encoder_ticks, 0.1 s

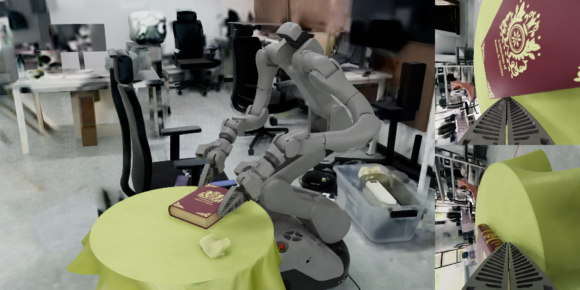R joints -42 1 -46 -97 94 3 -42, 526 261 22, 62 60 -50, -35 -36 -87, 0. L joints 84 48 -18 -122 41 25 -35, 528 496 36, 80 19 -57, -56 -12 -82, 0. Camera 970 1691 748, -32 -88 -34, -94 34 0
1565,2055,1520,947,3117,2082,1567,0,3004,2591,1847,663,2520,2334,1653,0

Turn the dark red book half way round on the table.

1509,2075,1486,916,3056,2152,1558,0,2958,2622,1849,720,2480,2267,1652,0
